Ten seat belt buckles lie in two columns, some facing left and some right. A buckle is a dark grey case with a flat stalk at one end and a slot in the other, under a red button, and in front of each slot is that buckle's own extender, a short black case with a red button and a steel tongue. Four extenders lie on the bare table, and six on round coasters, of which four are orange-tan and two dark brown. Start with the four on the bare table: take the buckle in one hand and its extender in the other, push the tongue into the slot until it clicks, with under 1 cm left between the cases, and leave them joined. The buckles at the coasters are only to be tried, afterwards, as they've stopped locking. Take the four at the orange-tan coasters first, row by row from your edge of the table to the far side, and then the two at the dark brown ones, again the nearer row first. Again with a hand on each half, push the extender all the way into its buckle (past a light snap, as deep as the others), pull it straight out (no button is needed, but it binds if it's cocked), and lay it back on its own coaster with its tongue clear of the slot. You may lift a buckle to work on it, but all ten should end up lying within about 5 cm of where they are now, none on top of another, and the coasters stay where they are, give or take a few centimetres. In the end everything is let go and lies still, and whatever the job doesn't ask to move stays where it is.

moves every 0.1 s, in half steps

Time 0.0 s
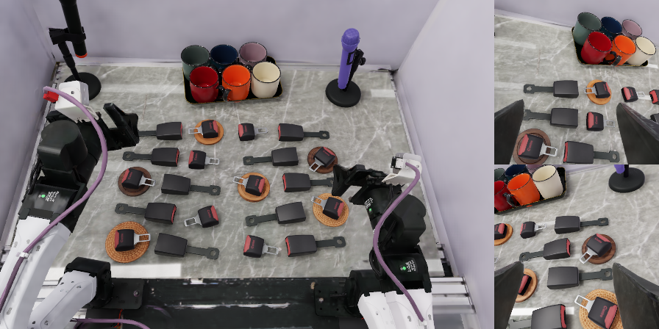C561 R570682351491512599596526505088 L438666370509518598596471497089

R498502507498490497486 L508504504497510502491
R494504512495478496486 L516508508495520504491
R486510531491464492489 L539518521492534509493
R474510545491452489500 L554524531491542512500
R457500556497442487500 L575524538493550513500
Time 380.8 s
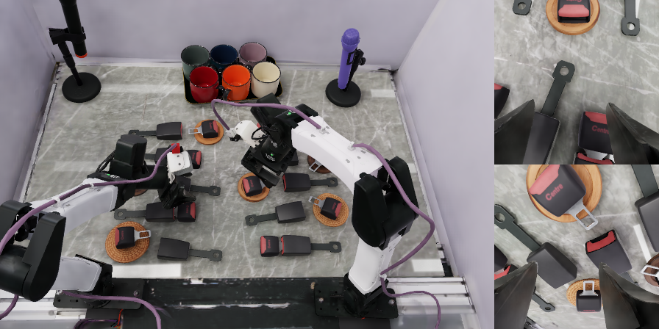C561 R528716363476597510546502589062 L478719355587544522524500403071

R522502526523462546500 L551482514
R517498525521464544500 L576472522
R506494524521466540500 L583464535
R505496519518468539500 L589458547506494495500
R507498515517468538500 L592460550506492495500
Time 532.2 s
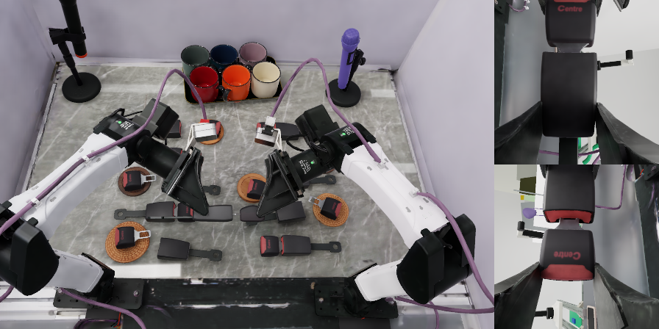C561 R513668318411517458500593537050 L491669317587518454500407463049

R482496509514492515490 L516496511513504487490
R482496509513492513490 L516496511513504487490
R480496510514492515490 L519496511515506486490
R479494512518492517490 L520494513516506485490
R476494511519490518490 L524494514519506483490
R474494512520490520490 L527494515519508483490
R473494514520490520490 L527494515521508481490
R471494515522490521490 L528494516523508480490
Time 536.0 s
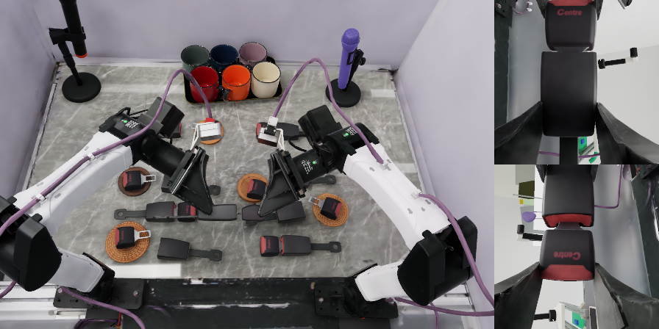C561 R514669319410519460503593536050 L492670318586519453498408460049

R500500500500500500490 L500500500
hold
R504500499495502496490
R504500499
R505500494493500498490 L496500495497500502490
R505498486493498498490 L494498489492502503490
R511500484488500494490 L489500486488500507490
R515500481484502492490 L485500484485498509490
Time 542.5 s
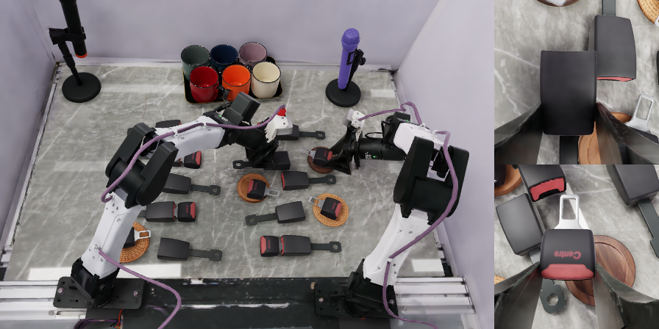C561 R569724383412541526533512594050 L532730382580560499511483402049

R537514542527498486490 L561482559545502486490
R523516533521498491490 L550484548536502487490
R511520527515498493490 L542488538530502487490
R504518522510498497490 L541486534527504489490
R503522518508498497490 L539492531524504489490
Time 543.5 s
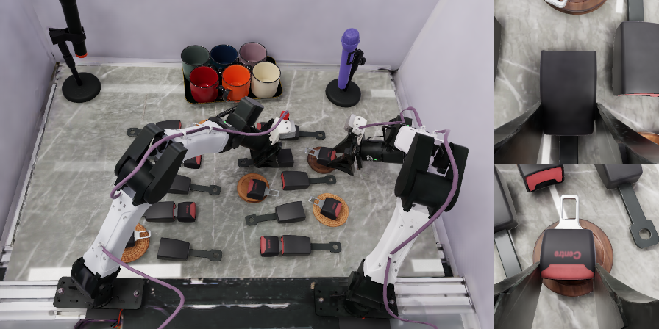C561 R573731387414542529532500595050 L535735386582557504511492401049

R499522506 L530502520521502491490
R499518506 L529502518519502493490
R499516506 L528502516519502493490
R499512506 L525502513518502494490
R498512504 L524502512516502495490
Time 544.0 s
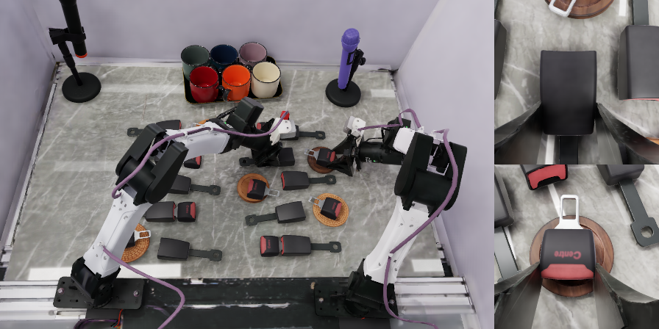C561 R573733388414542529532500595050 L536736388583556505511494401049

R498510504 L523502510516504495490
R500508503 L524502512516502495490
R500508503 L523502510515502496490
R500508503 L522500508515502496490
R500508503 L518498507510502497490
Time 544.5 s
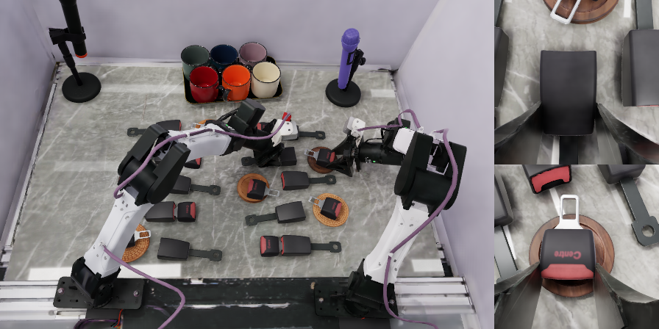C561 R573733388414542529532500595050 L538736388583555507510498401049

R500504503 L511498504506502498490
R500500503500500500525 L505498506504500499517
R498498501500500500525 L499498506502500499517
R498498501500500500524 L499498506500500500516
hold
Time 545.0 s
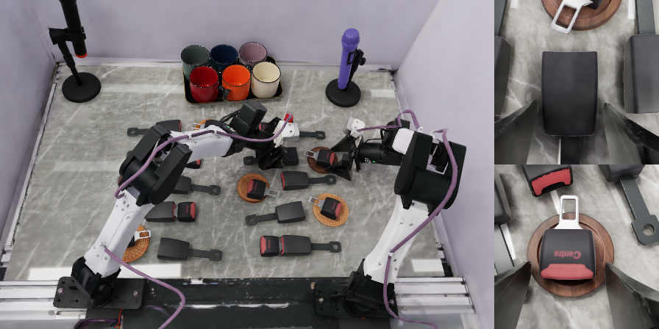C561 R573734388414542529532500595074 L539736389584554508509501400064

hold
L498496501
L498494501
L498494501
L500496500
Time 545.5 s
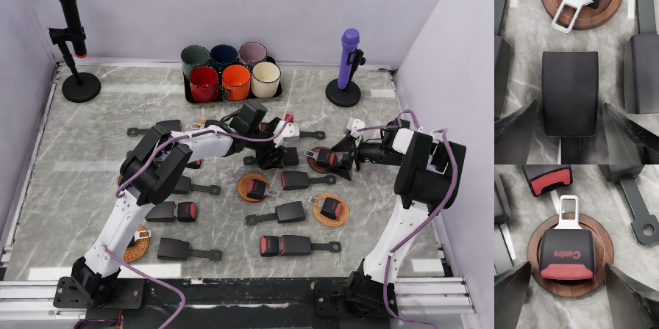C561 R573734388414542529532499595074 L539736389584554508509501400064

hold
hold
hold
hold
hold
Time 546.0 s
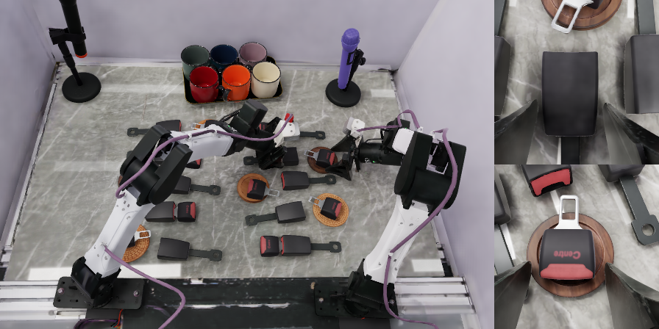C561 R573734388414542529532500595074 L539736389584554508509500400064

hold
R500470500 L499466498
R500444500 L499432498
R500416500 L499400498
R501392504 L500368500
R505392496502506496500 L493358498504494499500
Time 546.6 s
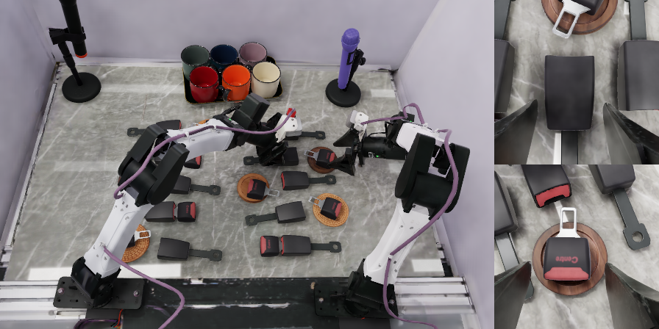C561 R573725389414542530532499595074 L539729389582556507509498400064

R505404484497512492500 L484362495504490502500
R512416460491518489500 L456380489502482509500
R517422444489522486500 L433394486498476514500
R525428425485524484515 L411402480495470519525
R533430419483528485515 L398408475493468521525
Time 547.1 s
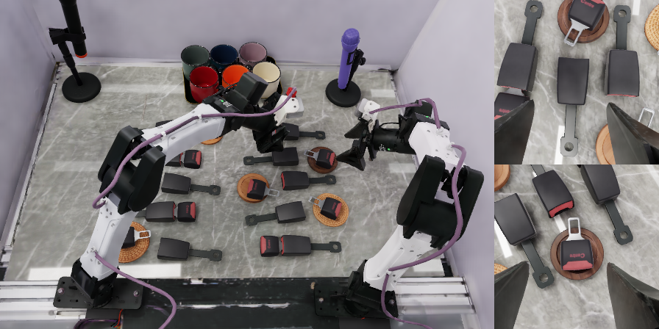C561 R575708382421548538541496591083 L533708387580559514516501401079

R535442417483528485511 L388430473492468522518
R530458421482526486500 L389456477490468523500
R523474432481520489500 L401480483489472521500
R520490441481518492500 L414500483487474520500
R518502448482516493500 L424510483488476517500
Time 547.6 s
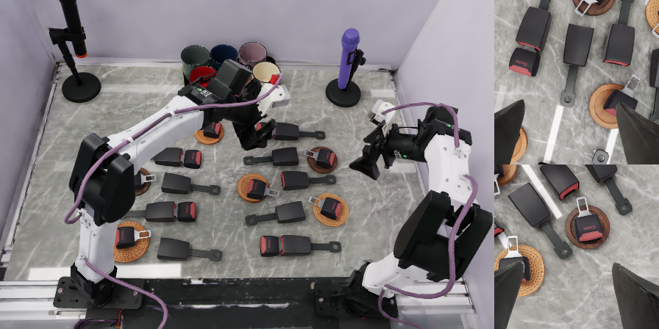C561 R581698371431556545553497585088 L519698384572566522529501404088

R516508452484516492500 L429512484489478516500
R514506459488514491500 L440506488493480513500
R511502469492510493500 L451500492496484508500
R512506476494510495500 L458504492496484508500
R510510480492508496500 L461510492496484508500
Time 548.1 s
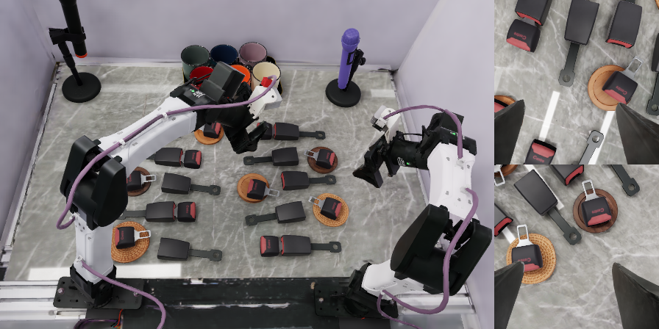C561 R582698366435560547558500581088 L513699382566571524535500406088

R508516481491510495500 L464512495496484508500
R508514484492510493500 L465514494496484508500
R508512484495510494500 L465512494496484505500
R508506491498506494500 L469506496498486504500
R508504497501504494500 L473500498500488503500
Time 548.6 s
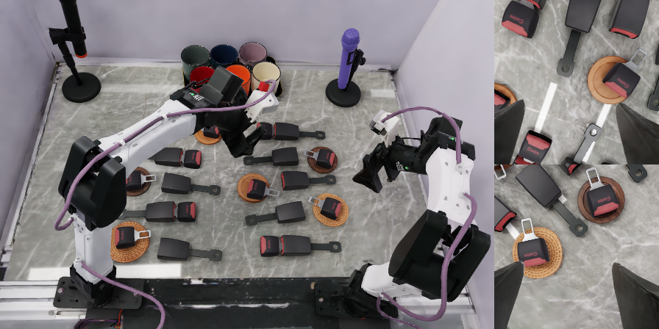C561 R583700363438563547562502579088 L510703381562574525539499408088

R507504499 L478492502501490502500
R507504499 L480492500501490502500
R507504499 L480492500500492500500
R504502499 L480492500500492500500
R504500499 L482492499500494500500
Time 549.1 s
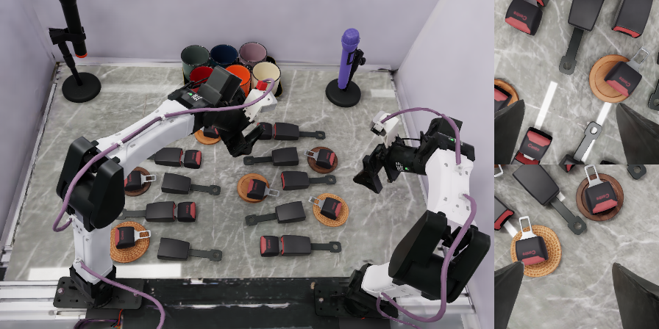C561 R583700363439564547562501578088 L509702382561574527541499409088

L487496500
L496502498
L499508498
L502508499
L502504499
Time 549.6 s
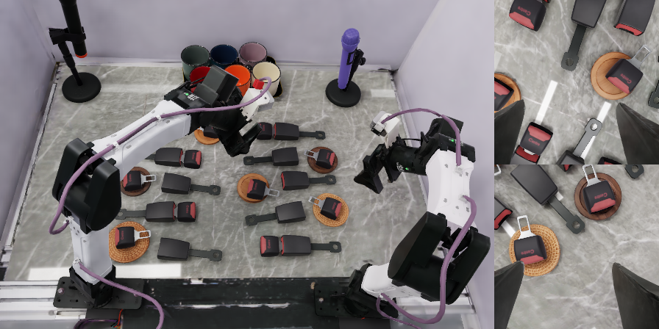C561 R584700363440564548563500578088 L507701381561574528542500409088

hold
hold
hold
hold
hold
